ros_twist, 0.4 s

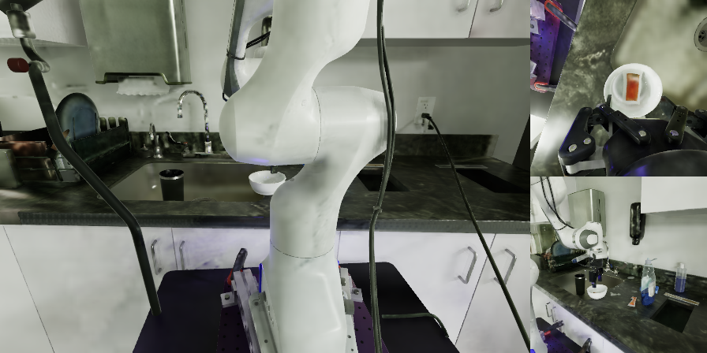R 407 31 77, 0 0 -100, 93 37 0, 87. Camera -390 86 359, 93 -6 -36, -6 -100 0

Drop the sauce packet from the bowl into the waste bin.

twist: {linear: {x: 0.000, y: -0.005, z: -0.054}, angular: {x: 0.00, y: -0.01, z: -0.01}}
gripper: {position: 0.043}
